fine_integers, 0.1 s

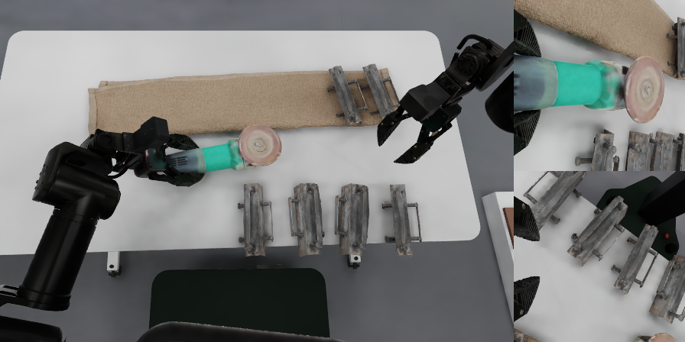R 434 -327 130, -28 27 -92, 83 55 -9, 44. L 446 92 22, 15 -71 -69, -98 -20 0, 59. Camera 152 -2 858, 31 -5 -95, -1 -100 4
43434,-32671,12969,-13213,-24151,-1424,4426,44580,9232,2231,19433,-15846,8296,5924

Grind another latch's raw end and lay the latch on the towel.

41788,-33314,12400,-11240,-24783,-623,4489,44572,9245,2239,19439,-15830,8283,1774
